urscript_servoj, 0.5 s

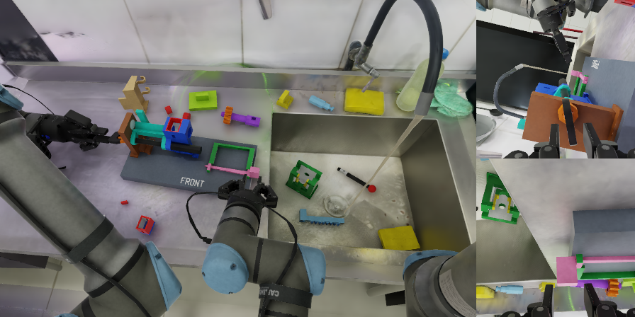R joints -6 -103 -140 -29 37 -89, 384 30 332, 79 -8 -61, 10 99 0, 32. L joints -40 -142 -78 -141 55 255, 487 441 342, -10 -99 0, -26 3 -97, 25. Camera 73 10 1020, 47 8 -88, 9 -100 -4
servoj([-0.1064, -1.7951, -2.4371, -0.5007, 0.6395, -1.5556]) # right
rq_move(161) # right
servoj([-0.6967, -2.4740, -1.3554, -2.4622, 0.9523, 4.4576]) # left
rq_move(181) # left

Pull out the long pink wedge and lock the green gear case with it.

servoj([-0.1442, -1.8599, -2.4233, -0.4163, 0.6395, -1.6020]) # right
rq_move(134) # right
rq_move(180) # left
